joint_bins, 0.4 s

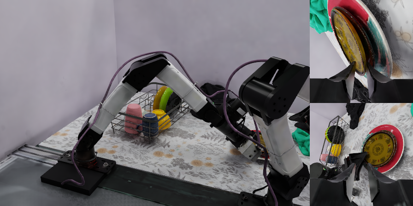R joints -46 62 34 -21 -70 4, 253 -338 181, 83 49 -26, 15 -65 -75, 26. L joints -66 130 86 3 -10 83, 297 -202 47, 46 -61 -64, -37 53 -77, 21. Camera -684 -224 579, 86 35 -38, 37 -93 0

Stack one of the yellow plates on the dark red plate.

128 128 128 128 128 128 74 128 125 161 60 133 123 61
